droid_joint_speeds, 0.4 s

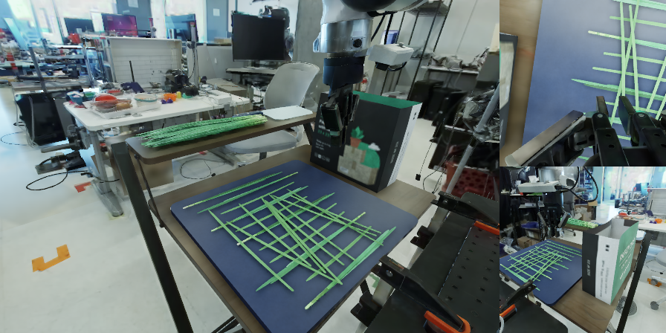R joints -1 24 -1 -118 -5 136 -10, 557 -26 176, -13 -6 -99, -22 97 -3, 19. Camera 290 437 361, 68 -57 -46, -62 -78 4

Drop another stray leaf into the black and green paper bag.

[0.10, 0.34, 0.07, 0.28, 0.01, -0.26, 0.00, 0.79]
